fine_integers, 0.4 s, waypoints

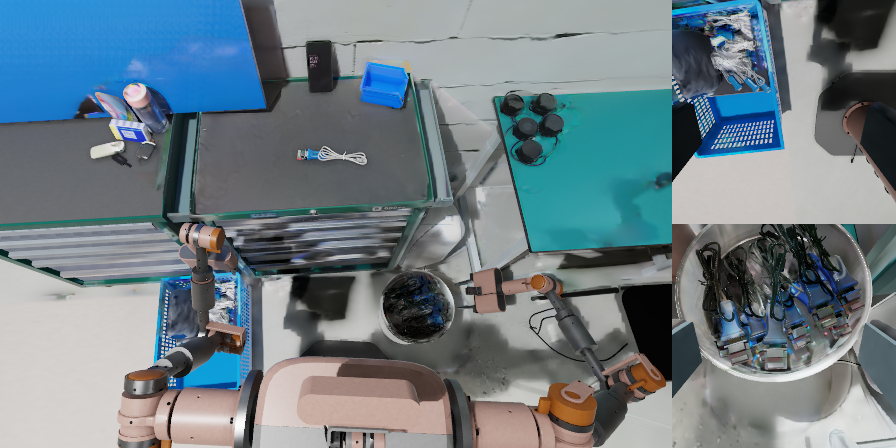R 370 -404 491, 0 58 -81, 100 0 1, 78. L 374 412 700, -6 -1 -100, 0 -100 1, 78. Camera 73 31 1863, 38 2 -93, 4 -100 0
36991,-40377,49127,-18681,-18704,-6027,7800,37394,41212,69957,31351,-34,-873,7786

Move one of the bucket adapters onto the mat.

33441,-38115,46110,-16423,-19275,-6191,4406,37417,41208,69956,31351,-34,-869,7786
